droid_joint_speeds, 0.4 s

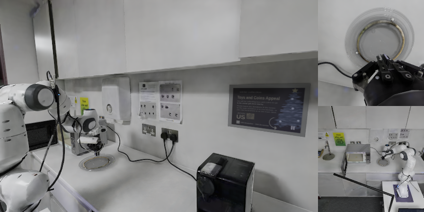R joints 28 -2 2 -133 1 142 -1, 271 -477 73, 8 -15 -98, 87 49 0, 10. Camera -760 80 555, 63 -77 -13, -78 -63 -1

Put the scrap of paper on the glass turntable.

[0.01, 0.09, -0.01, -0.05, 0.00, 0.14, 0.00, 1.00]
